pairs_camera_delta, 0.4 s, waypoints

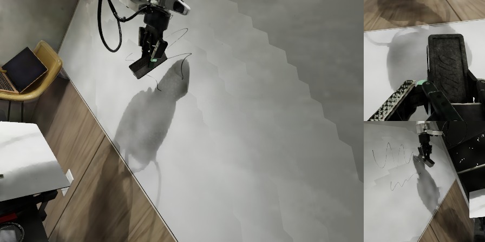R -119 -204 608, -32 77 55, -57 -62 54, 44. Camera 499, 54 -81 -25

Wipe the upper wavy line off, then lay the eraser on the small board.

position x=+90 y=-90 z=+19 rotation rx=+14.9 ry=+12.7 rz=-16.2 grip=-40
